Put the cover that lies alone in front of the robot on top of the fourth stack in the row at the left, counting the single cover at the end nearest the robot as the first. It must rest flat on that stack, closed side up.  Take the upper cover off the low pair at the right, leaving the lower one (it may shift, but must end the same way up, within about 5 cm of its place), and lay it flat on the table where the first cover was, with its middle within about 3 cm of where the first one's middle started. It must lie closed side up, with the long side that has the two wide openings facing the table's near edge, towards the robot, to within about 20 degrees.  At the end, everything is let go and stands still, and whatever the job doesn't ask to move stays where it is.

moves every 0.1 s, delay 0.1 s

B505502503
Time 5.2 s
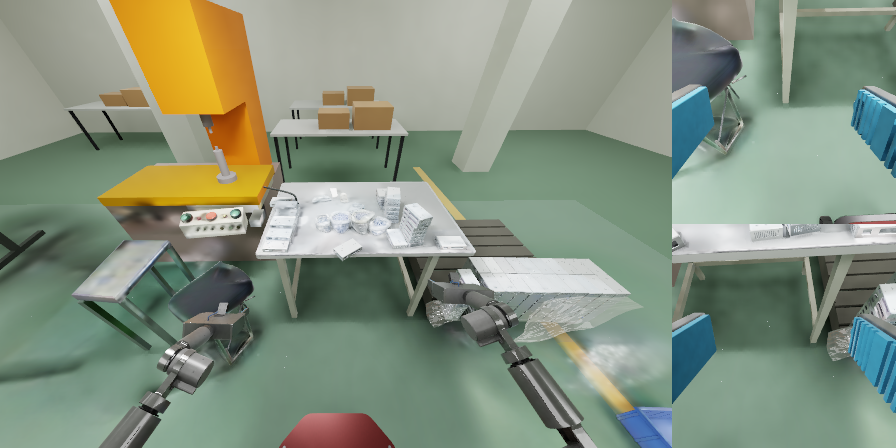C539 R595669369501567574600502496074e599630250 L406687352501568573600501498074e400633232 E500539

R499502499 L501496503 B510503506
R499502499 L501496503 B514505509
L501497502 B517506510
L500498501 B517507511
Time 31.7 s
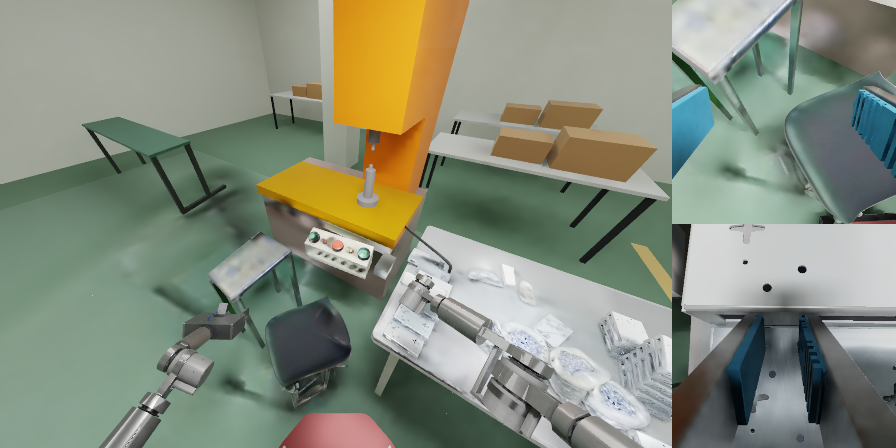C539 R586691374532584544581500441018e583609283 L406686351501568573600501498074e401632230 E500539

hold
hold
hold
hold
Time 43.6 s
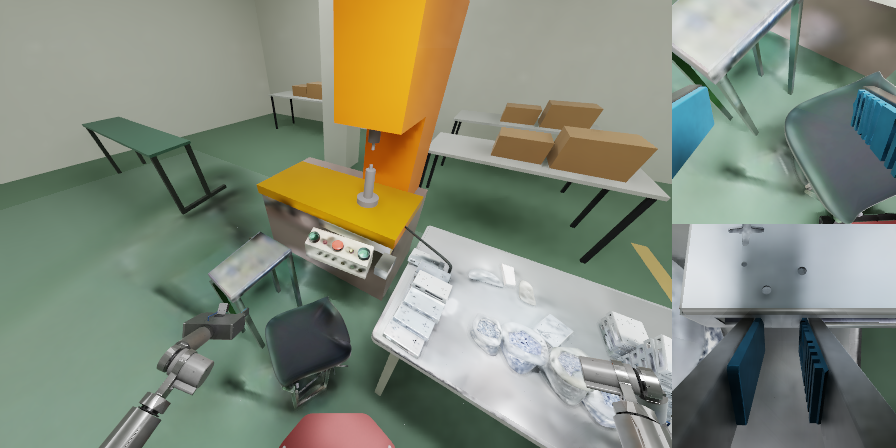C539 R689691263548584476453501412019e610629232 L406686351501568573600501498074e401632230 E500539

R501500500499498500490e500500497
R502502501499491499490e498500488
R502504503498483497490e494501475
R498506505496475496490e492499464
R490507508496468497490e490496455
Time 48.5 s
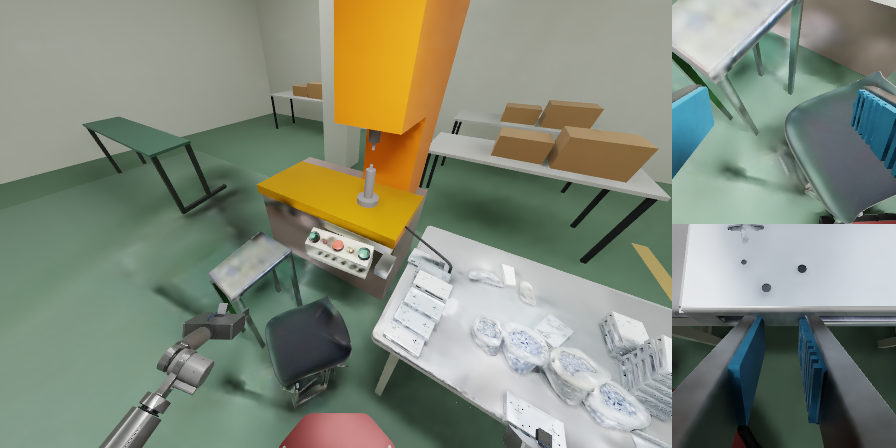C539 R630712272530584546584500445018e591615183 L406686351501568573600501498074e401632230 E500539

hold
hold
R500500500500500500515
R500500500500500500515
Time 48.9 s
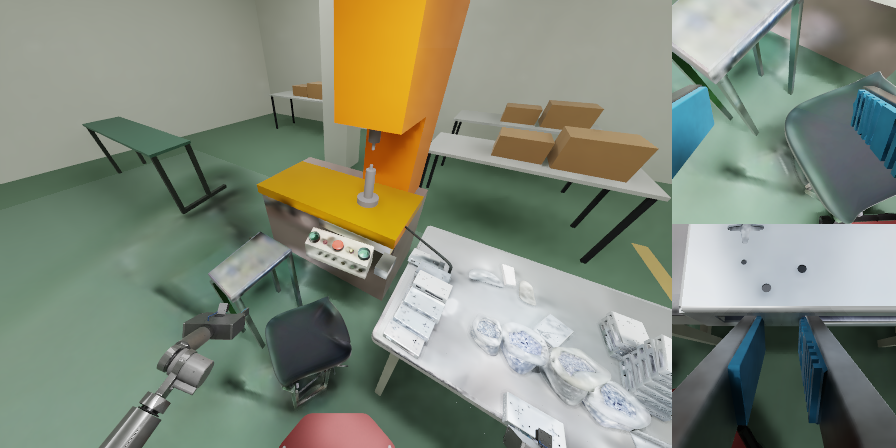C539 R630712272530584546584500445024e591615183 L406686351501568573600501498074e401632230 E500539

R500500500500500500508
hold
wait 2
R498497497
R496496494
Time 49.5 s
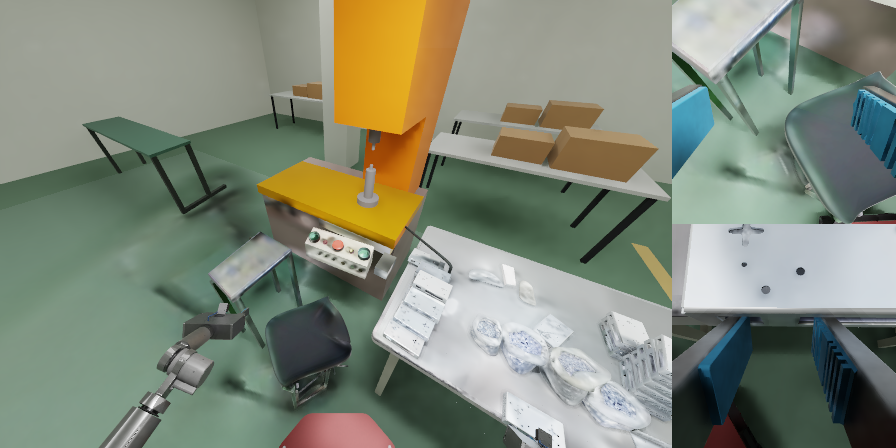C539 R630711272530584546584500445033e590615183 L406686351501568573600501498074e401632230 E500539

R497497494
R497494496
R497491496
R498490495500500500540
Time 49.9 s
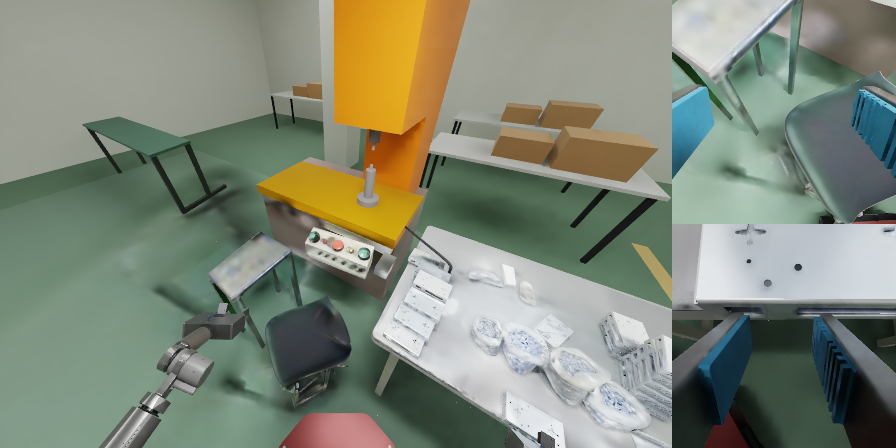C539 R629708270530584546583500445033e589613181 L406686351501568573600501498074e401632230 E500539

R498490495500500500540
R497490495500500500518
R497490495e505492492
R497490495e506492493
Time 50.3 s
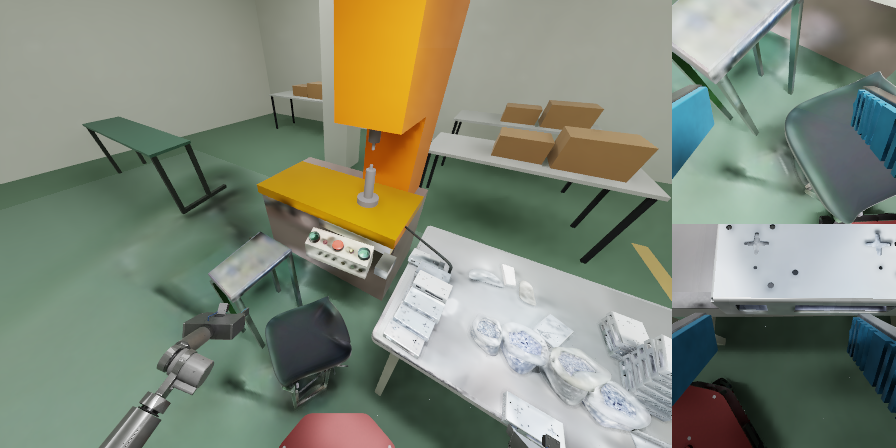C539 R627704268530584546583501445073e589610178 L406686351501568573600501498074e401632230 E500539

R498490495
R499494497
hold
hold
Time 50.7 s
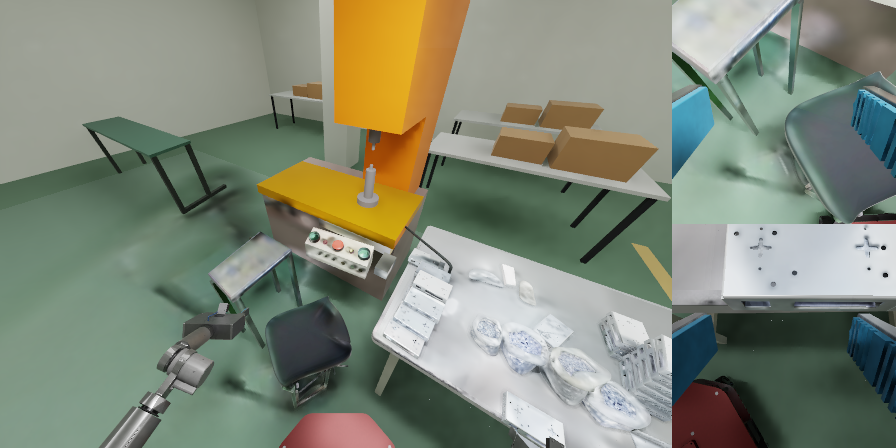C539 R627701267530584546583501445073e590608176 L406686351501568573600501498074e401632230 E498540

hold
E328519
E328519
E370508
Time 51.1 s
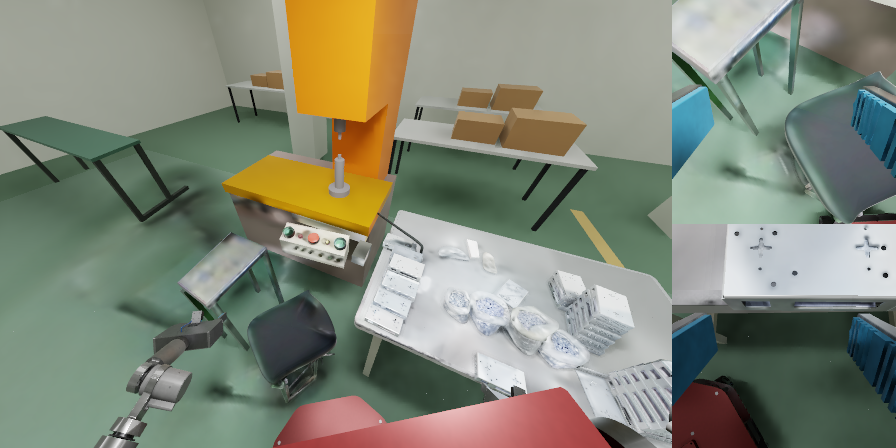C542 R623702287522584550591501458073e601608191 L393686336489568573599501513074e406632216 E485542

E440500
E486500
hold
hold
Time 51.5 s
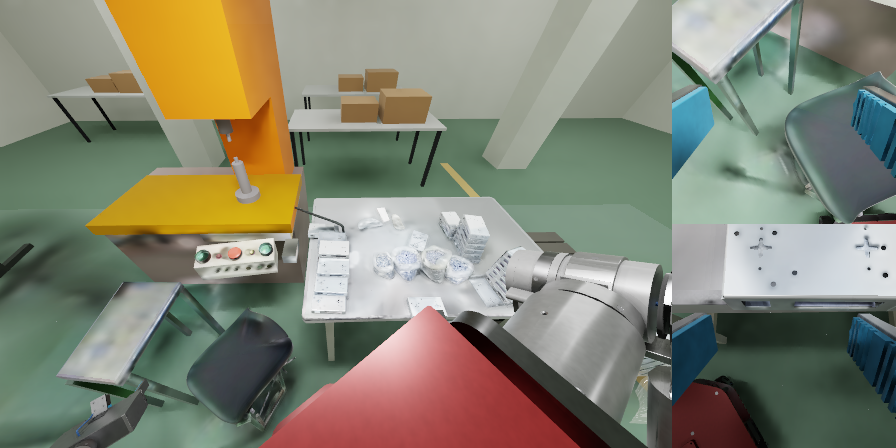C543 R591699337498584555600501502073e613605241 L362683280459568561583501555074e426629178 E466543

hold
hold
hold
hold
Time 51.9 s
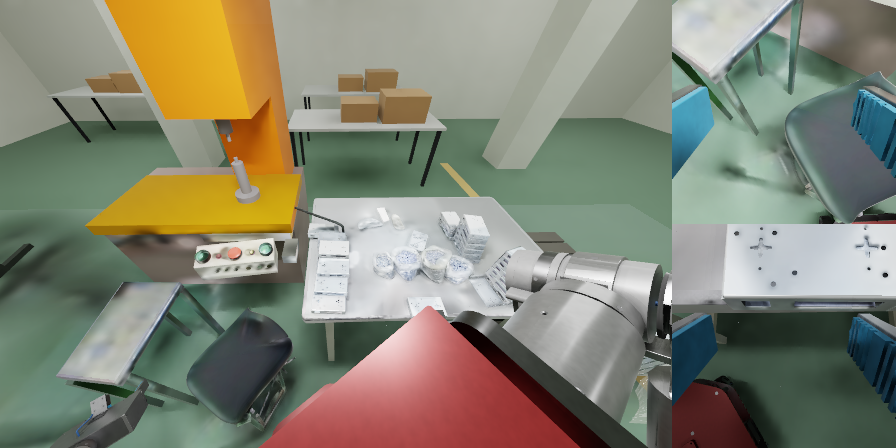C543 R591699337498584555600501502073e613605241 L362683280459568561583501555074e426629178 E466543

hold
hold
hold
hold
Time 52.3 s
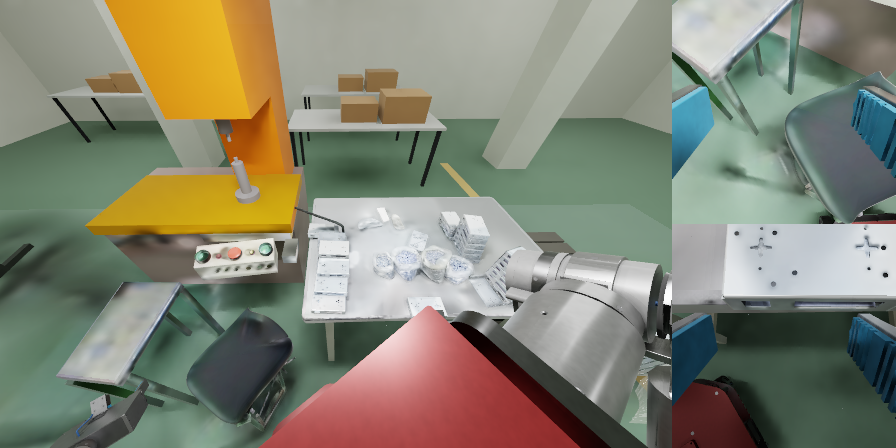C543 R591699337498584555600501502073e613605241 L362683280459568561583501555074e426629178 E466543

hold
hold
hold
hold
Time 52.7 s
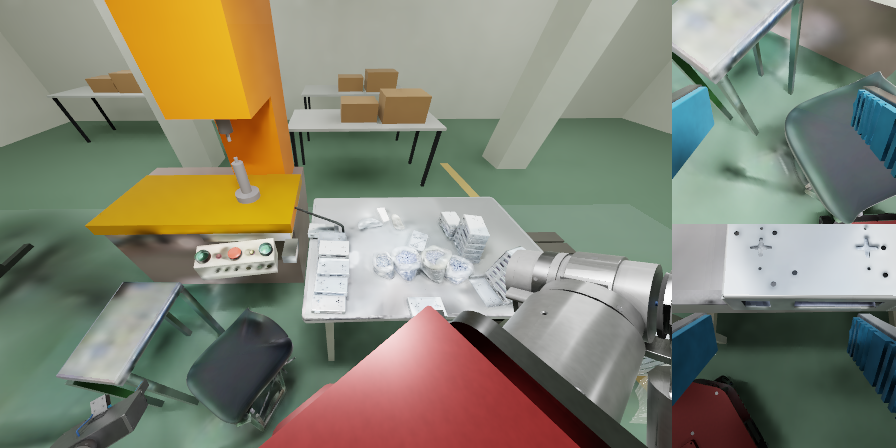C543 R591699337498584555600501502073e613605241 L362683280459568561583501555074e426629178 E466543

done
